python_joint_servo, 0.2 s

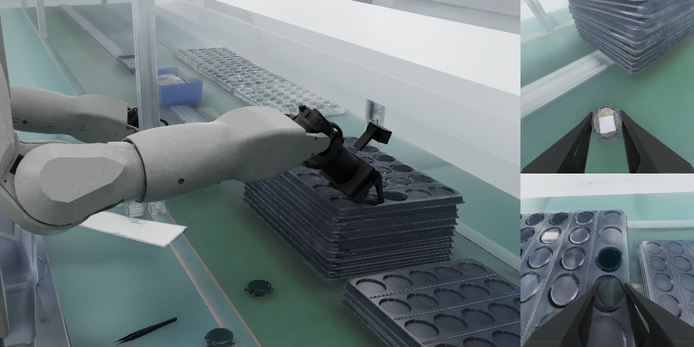R joints -19 -27 20 80 -43 -44 -12, 732 -277 156, 71 9 -70, 6 -100 -7, 44. L joints -3 22 -13 -85 3 19 25, 579 199 40, 68 -45 -58, -59 -81 -6, 42. Camera 106 -1238 635, 36 86 -36, 92 -39 0
right.servo_j([-0.332, -0.463, 0.349, 1.391, -0.747, -0.765, -0.216])
right.gripper.move(0.044)
left.servo_j([-0.049, 0.390, -0.229, -1.480, 0.060, 0.324, 0.444])
left.gripper.move(0.042)

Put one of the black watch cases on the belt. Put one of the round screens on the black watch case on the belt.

right.servo_j([-0.333, -0.467, 0.352, 1.386, -0.749, -0.769, -0.204])
right.gripper.move(0.037)
left.servo_j([-0.134, 0.450, -0.176, -1.571, 0.084, 0.335, 0.470])
left.gripper.move(0.037)
